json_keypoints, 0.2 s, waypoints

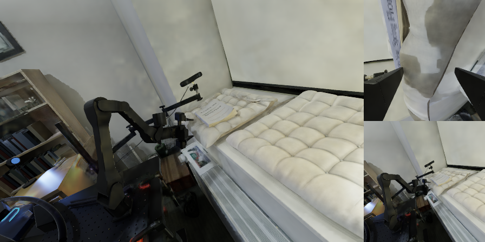R 349 314 30, 83 37 -43, -38 -19 -90, 86. Camera 322 -384 411, -1 91 -42, 91 -17 -38
{"arm": {"points": [250.3, 270.0, 81.1, 369.5, 324.4, 77.8, 329.2, 304.4, -17.8]}}

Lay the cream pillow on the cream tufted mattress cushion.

{"arm": {"points": [252.2, 269.7, 74.5, 371.0, 325.3, 76.9, 334.5, 306.7, -20.7]}}
